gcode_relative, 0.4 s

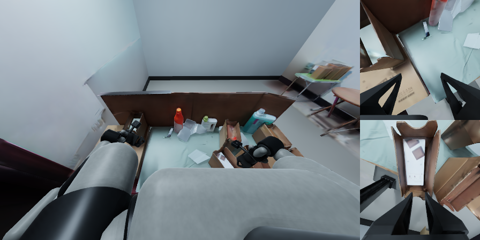R 289 -298 264, 7 4 -100, 45 -89 -1, 28. L 447 342 271, 46 -24 -86, -46 -89 -1, 89. Base. Camera 64 59 863, 69 0 -72, 1 -100 1

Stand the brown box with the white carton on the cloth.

M100 (base) 19.5 -1.9 0.0
